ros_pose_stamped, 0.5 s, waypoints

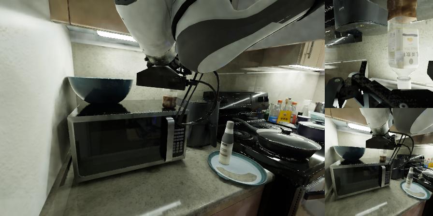R 610 180 432, 67 -67 -34, 71 70 2, 88. Camera 169 468 413, 85 -48 -21, -48 -88 5
pose: {position: {x: 0.6101, y: 0.1803, z: 0.4320}, orientation: {x: 0.323, y: 0.751, z: -0.213, w: 0.535}}
gripper: {position: 0.0878}

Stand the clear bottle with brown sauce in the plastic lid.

pose: {position: {x: 0.6307, y: 0.1950, z: 0.4356}, orientation: {x: 0.308, y: 0.760, z: -0.216, w: 0.530}}
